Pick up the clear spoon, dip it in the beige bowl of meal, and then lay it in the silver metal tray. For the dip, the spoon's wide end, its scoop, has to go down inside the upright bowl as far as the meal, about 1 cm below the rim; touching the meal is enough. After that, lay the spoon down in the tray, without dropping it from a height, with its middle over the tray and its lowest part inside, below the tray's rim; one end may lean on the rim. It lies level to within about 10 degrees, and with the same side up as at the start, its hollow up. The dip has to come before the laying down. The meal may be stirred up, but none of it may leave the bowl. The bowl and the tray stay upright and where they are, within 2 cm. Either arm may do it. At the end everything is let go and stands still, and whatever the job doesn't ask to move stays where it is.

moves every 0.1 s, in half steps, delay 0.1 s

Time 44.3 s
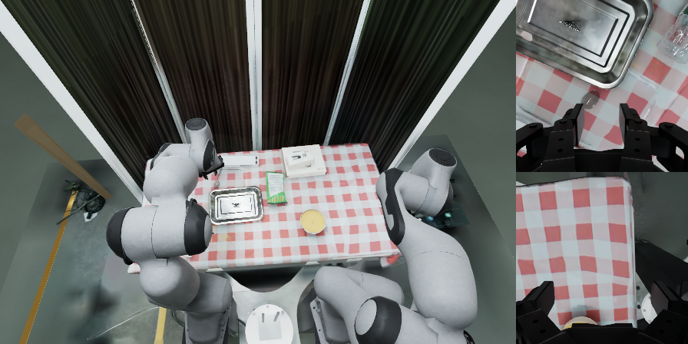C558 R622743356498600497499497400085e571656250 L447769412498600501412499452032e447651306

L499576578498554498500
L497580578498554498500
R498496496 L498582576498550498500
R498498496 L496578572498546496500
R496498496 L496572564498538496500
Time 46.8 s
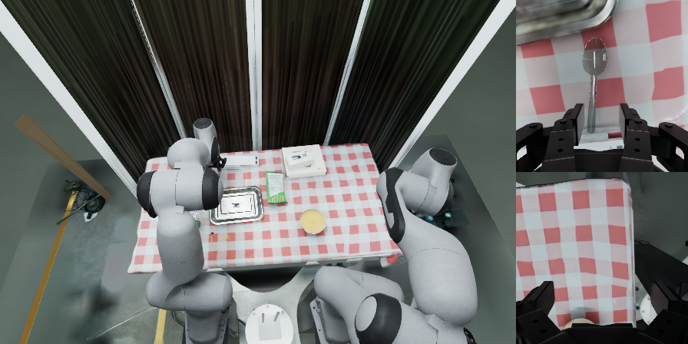C558 R622744356498600497499497400085e571656251 L446796435500600500400500510032e449667338

L500496498
L500496498
L500496496
L500496496
L500496496
L500496496
L500496496
L512518505498508500500
L519534509498512500500
L523544513498514500500
L517554515500510500500
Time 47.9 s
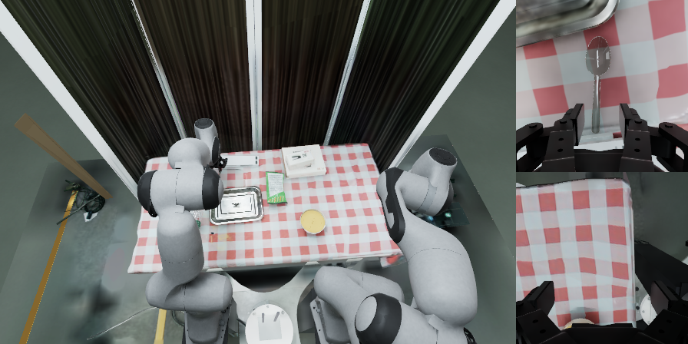C558 R622744356499600497499497400085e571656251 L448797435500600500401500514032e449668339

L509556515500506500500
L501552514
L497544512
L497534512
L499528512
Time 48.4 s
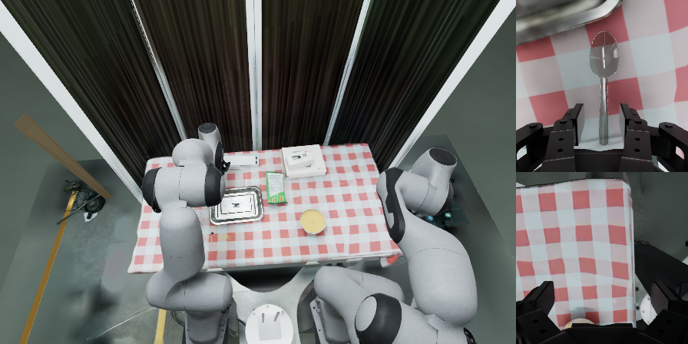C558 R622744356499600497499497400085e571656251 L449805436500600500401500516032e450671343

L499526510
L499528510
L499530510
L499524510e487516515
L499520510e487514513
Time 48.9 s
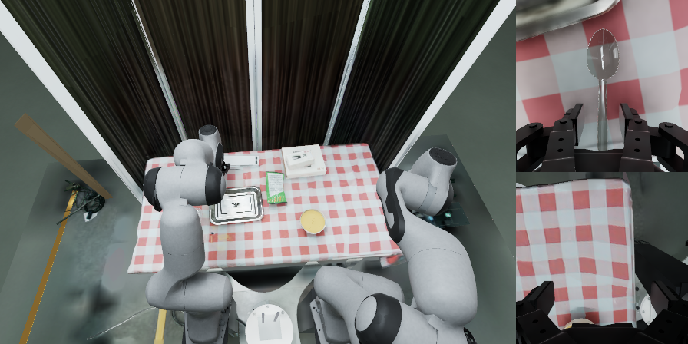C558 R622744356499600497499497400085e571656251 L449808436500600500401500516032e449673345

L499514510
L495510510
L496510508
L496510508
L496510506
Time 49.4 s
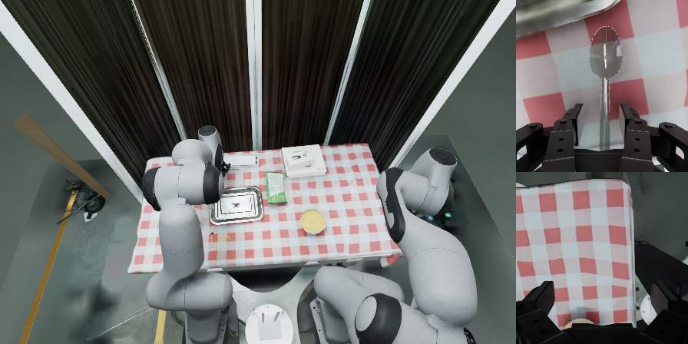C558 R622744356499600497499497400085e571656251 L450809436502600500401502516032e448673345

L496508506
L496504504
hold
hold
hold
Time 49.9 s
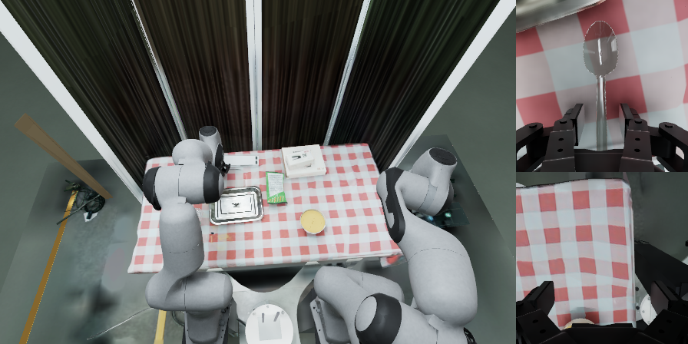C558 R622744356499600497499497400085e571656251 L449810438500600500402500518032e448675346

hold
hold
hold
hold
hold
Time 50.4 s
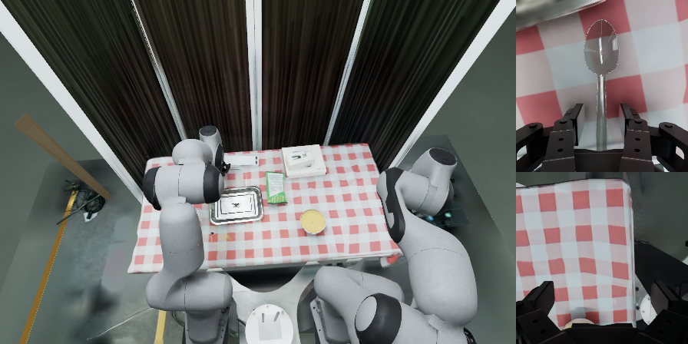C558 R622744356499600497499497400085e571656251 L449810438500600500401500517032e448675346

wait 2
L500498496500502500468
L500498496500502500468
L500498496500502500470
L500498496500502500485
L500498496500502500492
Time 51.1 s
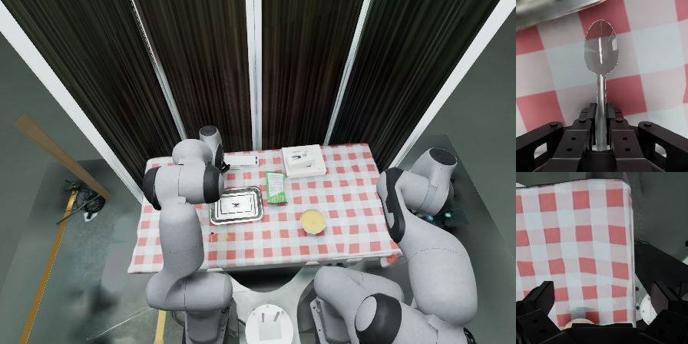C558 R622744356499600497499497400085e571656251 L449810438500600500401500517007e448674346

L500498496500502500493
L500498496500500500493
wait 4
L500472498
L500446498
L500410498
L500380494
L500372492
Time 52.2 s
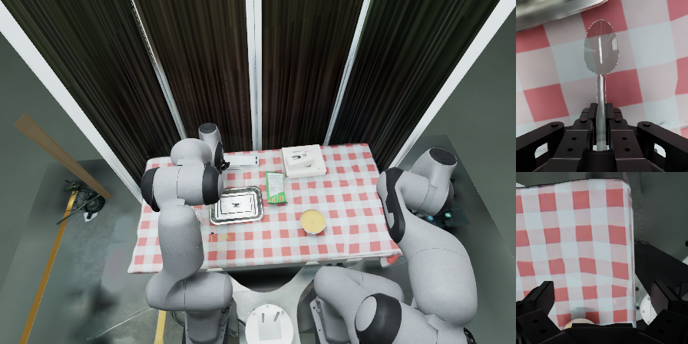C558 R622744356499600497499497400085e571656251 L449801438500600501401500517007e448671342

L499374490
L499416488
L499458490
L499492490
L498508492
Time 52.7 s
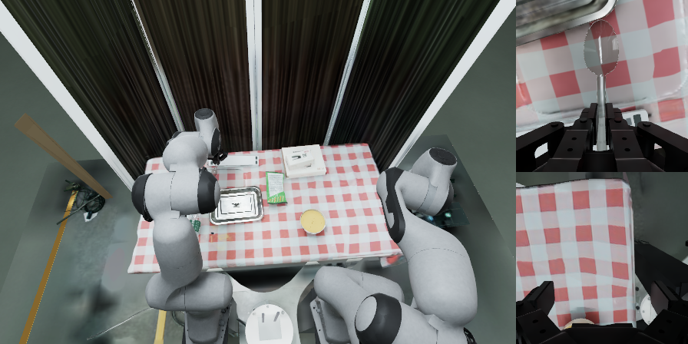C558 R622744356499600497499497400085e571656251 L449784438500600502401500517007e448663334

L498510496
L498506500
L498504502
L498504504
L498502506
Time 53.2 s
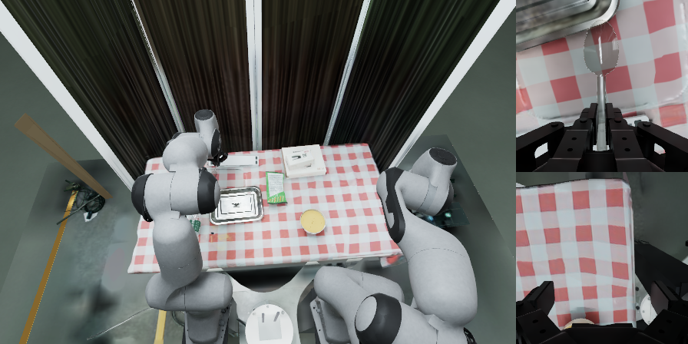C558 R622744356499600497499497400085e571656251 L449785436500600500401500517007e448663334

L500502506
L500502508
L500502508
L500502508
L500502506
hold
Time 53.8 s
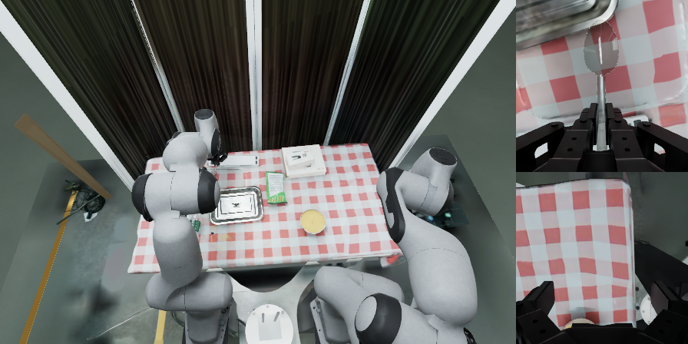C558 R622744356499600497499497400085e571656251 L449785437500600500401500517007e448664334

hold
hold
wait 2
L525490483504494500493
L550480469506486500493
L573480454510480501493
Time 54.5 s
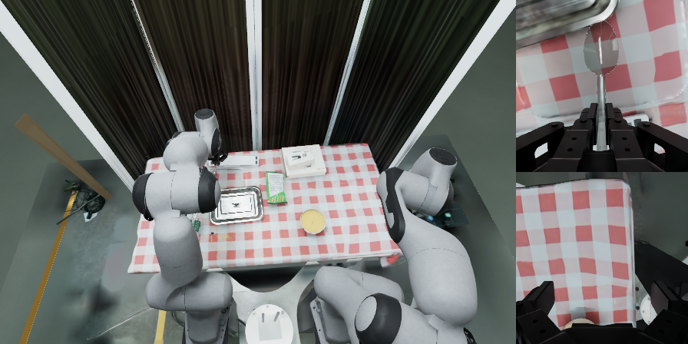C558 R622744356499600497499497400085e571656251 L450786437500600500401500516007e448664334

L586480441514478499493
L588482431516476499493
L562484438512482499493
L558484435514480499493
L560486437516476499493
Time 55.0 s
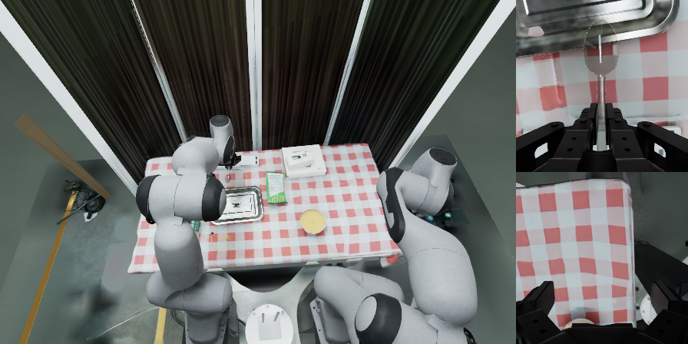C558 R622744356499600497499497400085e571656251 L466785430500600505400499502007e453660328

L570486434518474499493
L558488441514480499493
L562486440514478499493
L564486440516474501493
L572486436518470501493
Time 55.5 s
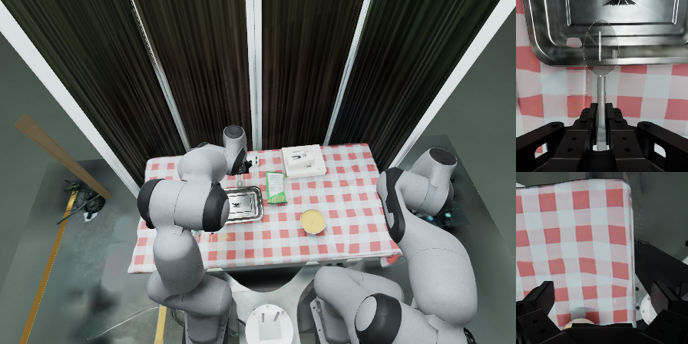C558 R622744356499600497499497400085e571656251 L478785423496599512401498487007e456657322

L557486443514478499493
L560486441514476497493
L558486441516474499493
L564486438518470501493
L551488445516478499493
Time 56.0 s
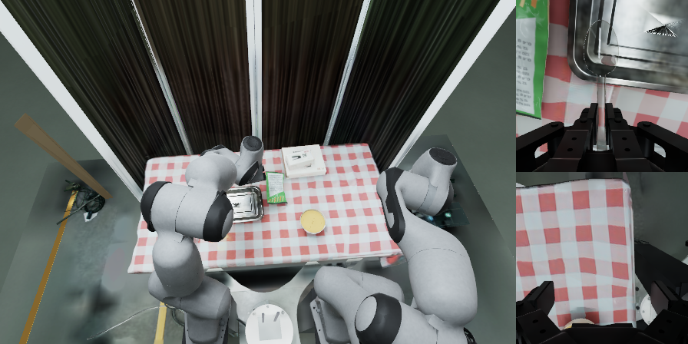C558 R622744356499600497499497400085e571656251 L491785416491598519404497471007e459655318

L557488443516476499493
L557488443516474499493
L566488440516470499493
L549488447512478499493
L549486443510476501493
